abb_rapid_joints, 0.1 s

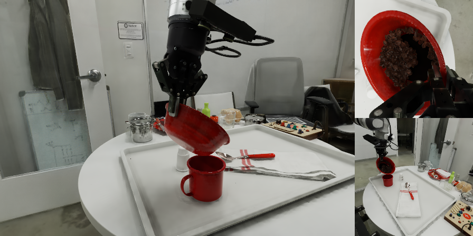R joints 34 8 -5 -127 21 137 4, 473 301 225, -5 23 -97, -17 96 23, 7. Camera 129 483 311, 85 -46 -26, -48 -88 -3
MoveAbsJ [33.6,8.3,-5.2,-127.1,20.5,137.3,3.9], vmax, fine, tool0;
g_MoveTo 6.6;

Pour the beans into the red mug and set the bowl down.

MoveAbsJ [33.9,7.7,-3.2,-129.4,27.0,141.0,0.3], vmax, fine, tool0;
g_MoveTo 0.1;
